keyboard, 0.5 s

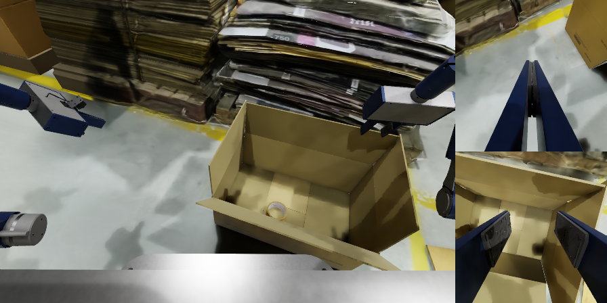R 433 438 467, 6 93 35, 99 0 -15, 50. L -388 438 498, 32 79 52, 73 14 -66, 0. Base. Camera 924, 0 75 66, 100 0 0

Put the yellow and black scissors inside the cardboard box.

R> d137 r20 w6 k1
